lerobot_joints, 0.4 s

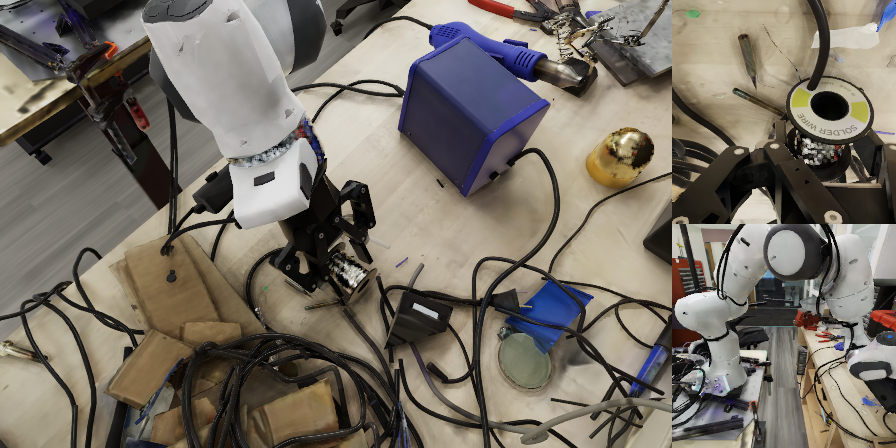R joints -28 44 15 -112 -4 186 -17, 706 -149 33, 51 1 -86, -1 100 0, 53. Camera 824 -305 555, -30 33 -89, 75 66 0
{"j1.pos": -28.1, "j2.pos": 44.3, "j3.pos": 15.2, "j4.pos": -112.0, "j5.pos": -3.6, "j6.pos": 185.9, "j7.pos": -16.7, "grip.pos": 60}

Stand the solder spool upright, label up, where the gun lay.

{"j1.pos": -28.0, "j2.pos": 44.5, "j3.pos": 15.1, "j4.pos": -111.8, "j5.pos": -3.6, "j6.pos": 186.0, "j7.pos": -16.7, "grip.pos": 11}
